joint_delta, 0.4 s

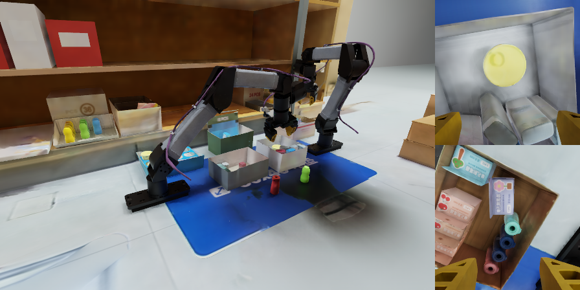R joints -11 71 67 -82 6 50, 191 -454 187, 6 -12 -99, -88 -48 1, 42. L joints -91 136 129 -68 -11 -82, 17 -124 116, 18 -27 -95, -17 -96 24, 67. Camera -624 524 449, 81 -44 -39, -48 -88 0

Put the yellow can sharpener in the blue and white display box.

R500500500500500500501 L505501512483478495499
